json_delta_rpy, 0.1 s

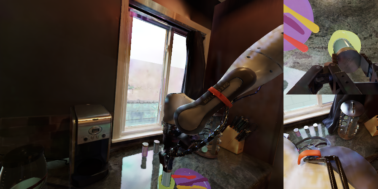R 388 197 153, -2 -1 -100, -27 96 0, 44. Camera 41 577 528, 86 -51 -10, -50 -86 8

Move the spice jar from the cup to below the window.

{"arm": {"position": {"x": -0.1, "y": 0.2, "z": 4.4}, "grip": 0.04}}
